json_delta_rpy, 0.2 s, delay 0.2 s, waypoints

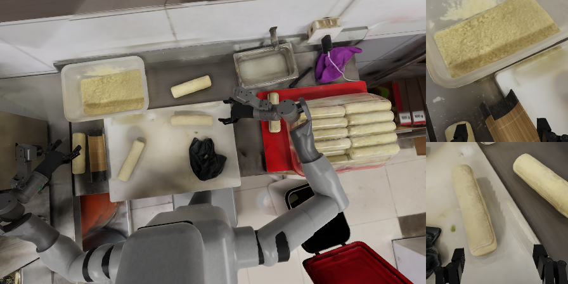R 436 -166 151, 24 79 -56, 93 -36 -10, 71. L 359 434 184, 74 -30 -60, -37 -93 1, 72. Camera 246 -100 952, 9 -1 -100, -11 -99 0

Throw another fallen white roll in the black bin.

{"right": {"position": {"x": 59.0, "y": 30.2, "z": -3.6}, "rotation": {"roll": -12.6, "pitch": -7.1, "yaw": 11.8}, "grip": 1.00}}
